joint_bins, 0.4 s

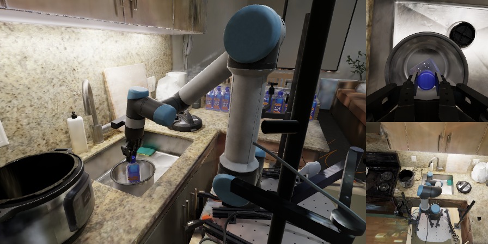R joints -190 -90 130 -141 -88 -9, 466 66 210, 21 0 -98, 0 -100 0, 27. Camera -6 681 661, 33 -87 -37, -93 -36 0

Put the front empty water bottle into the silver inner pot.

128 129 128 127 128 128 0
